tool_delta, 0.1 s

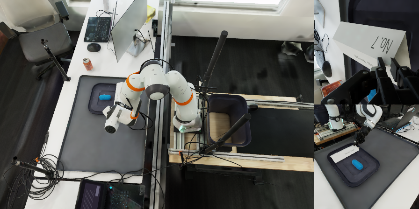R -276 1396 700, 1 59 80, -2 80 -59, 15. Camera 1485, 1 89 45, 100 -1 0

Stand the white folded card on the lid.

R504497500498503501485
